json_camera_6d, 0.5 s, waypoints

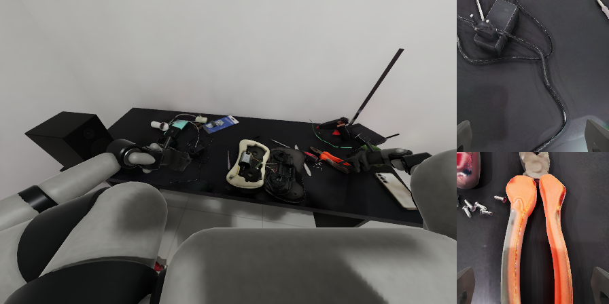R 546 37 715, -43 13 89, 79 -43 45, 76. L -190 24 617, 29 8 95, 91 30 -30, 75. Base. Camera 591, 0 -70 -71
{"right": {"position": [0.546, 0.037, 0.715], "rotation": [-0.441, -0.893, -0.084, 0.785, -0.430, 0.446], "gripper": 0.076}, "left": {"position": [-0.190, 0.024, 0.617], "rotation": [0.310, -0.951, -0.012, 0.907, 0.299, -0.297], "gripper": 0.075}, "base": [0.000, 0.000, 0.000]}

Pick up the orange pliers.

{"right": {"position": [0.540, 0.051, 0.734], "rotation": [-0.435, -0.896, -0.084, 0.786, -0.424, 0.449], "gripper": 0.078}, "left": {"position": [-0.190, 0.024, 0.617], "rotation": [0.310, -0.951, -0.013, 0.907, 0.299, -0.296], "gripper": 0.076}, "base": [0.000, 0.000, 0.001]}
